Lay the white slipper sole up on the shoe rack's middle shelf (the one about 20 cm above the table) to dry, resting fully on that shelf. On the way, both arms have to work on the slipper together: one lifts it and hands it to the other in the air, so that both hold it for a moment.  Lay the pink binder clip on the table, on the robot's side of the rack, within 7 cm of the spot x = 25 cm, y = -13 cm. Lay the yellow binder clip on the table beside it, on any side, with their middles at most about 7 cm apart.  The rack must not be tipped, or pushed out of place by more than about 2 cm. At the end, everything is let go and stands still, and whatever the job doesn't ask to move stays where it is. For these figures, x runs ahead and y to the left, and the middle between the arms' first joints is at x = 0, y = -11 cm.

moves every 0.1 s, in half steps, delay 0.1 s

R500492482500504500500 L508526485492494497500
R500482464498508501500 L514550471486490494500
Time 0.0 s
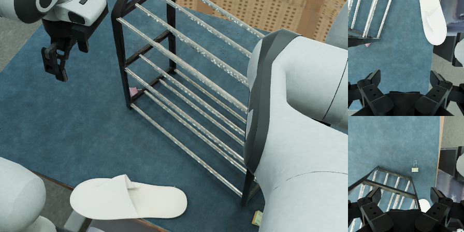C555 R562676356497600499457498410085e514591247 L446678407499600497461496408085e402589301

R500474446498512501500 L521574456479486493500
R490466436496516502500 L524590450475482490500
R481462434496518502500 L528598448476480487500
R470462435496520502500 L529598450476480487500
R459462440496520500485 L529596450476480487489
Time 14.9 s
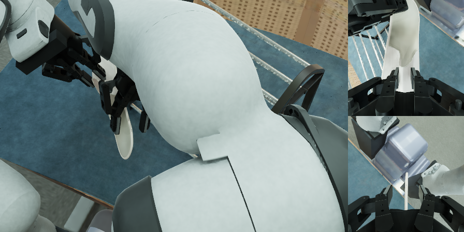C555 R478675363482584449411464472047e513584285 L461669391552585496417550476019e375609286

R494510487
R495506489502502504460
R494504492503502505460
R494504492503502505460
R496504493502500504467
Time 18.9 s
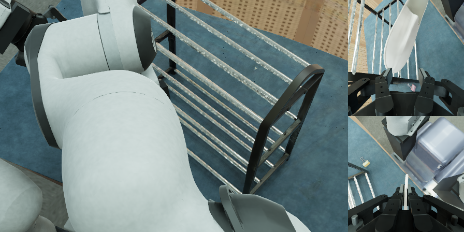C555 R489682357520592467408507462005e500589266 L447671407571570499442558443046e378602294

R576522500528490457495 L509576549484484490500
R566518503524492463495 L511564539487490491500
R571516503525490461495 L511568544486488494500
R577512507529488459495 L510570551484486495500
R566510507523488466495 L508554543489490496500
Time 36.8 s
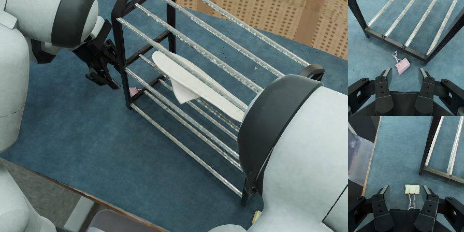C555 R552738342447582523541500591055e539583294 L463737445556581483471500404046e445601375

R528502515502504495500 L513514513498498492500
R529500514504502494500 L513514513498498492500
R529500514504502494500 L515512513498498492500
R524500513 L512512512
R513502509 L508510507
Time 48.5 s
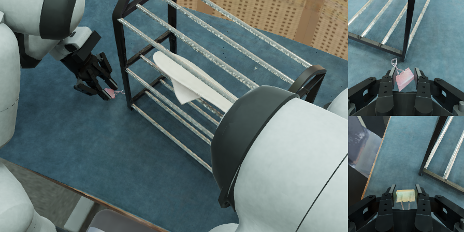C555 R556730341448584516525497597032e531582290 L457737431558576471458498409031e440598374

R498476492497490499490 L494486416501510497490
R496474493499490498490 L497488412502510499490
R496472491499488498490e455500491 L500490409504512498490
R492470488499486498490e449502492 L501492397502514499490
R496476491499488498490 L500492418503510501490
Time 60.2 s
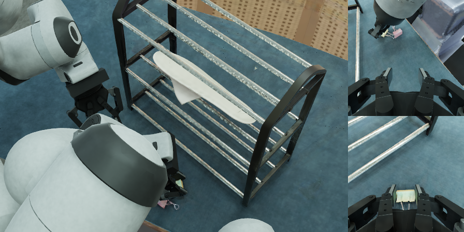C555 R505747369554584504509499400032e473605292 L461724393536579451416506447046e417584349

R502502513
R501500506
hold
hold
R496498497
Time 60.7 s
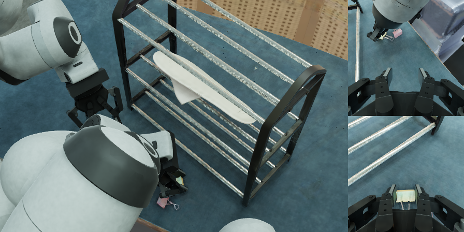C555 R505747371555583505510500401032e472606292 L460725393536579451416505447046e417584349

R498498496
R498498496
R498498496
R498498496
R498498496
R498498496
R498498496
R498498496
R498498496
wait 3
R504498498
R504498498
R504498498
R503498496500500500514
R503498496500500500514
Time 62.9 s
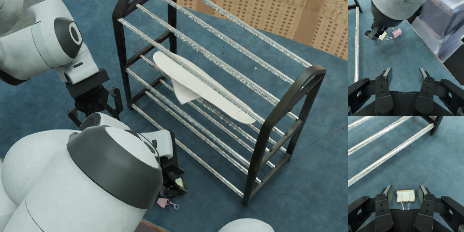C555 R503744370555583505509500400046e474604289 L460725393536579451416505447046e417584349

R421394494
R441422498
R465452502
R489478505
R502490508504504496500
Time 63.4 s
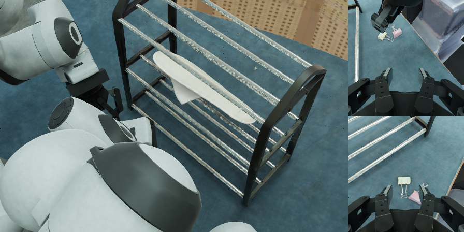C555 R493731368553585504511498401046e481597282 L460725393536579451416505447046e417584349

R503492510504502496500
R501494511506502495500
R500494509504502496500
R497496508
R496496506
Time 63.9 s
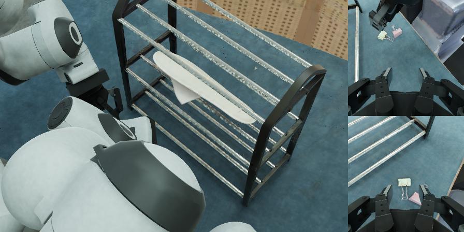C555 R494731369555584505509500400046e482597282 L460725393536579451416505447046e417584349

R498498505
hold
hold
hold
hold
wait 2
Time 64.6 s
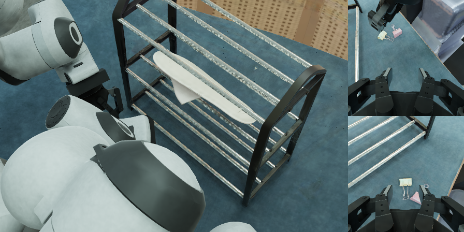C555 R494730369555583505509500400046e482597282 L461725393536579451416505447046e417584349

hold
hold
hold
hold
hold
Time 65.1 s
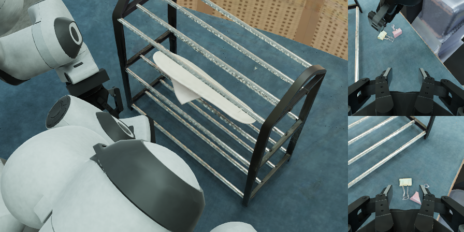C555 R494730369555583505509500400046e482597282 L461725393536579451416505447046e417584349

hold
hold
hold
hold
hold
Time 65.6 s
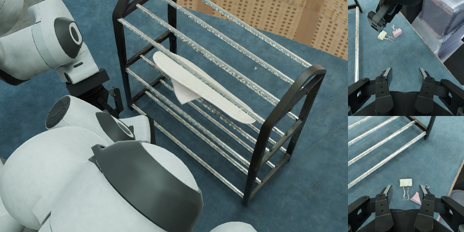C555 R494730369555583505509500400046e481597282 L461725393536579451416505447046e417584349

hold
hold
hold
hold
hold
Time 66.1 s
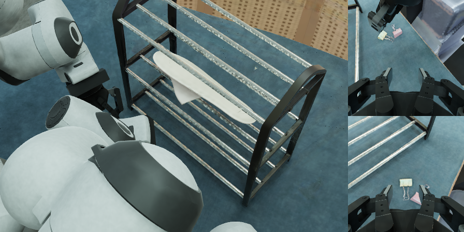C555 R494730369555583505509500400046e481597282 L461725393536579451416506447046e417584349

done
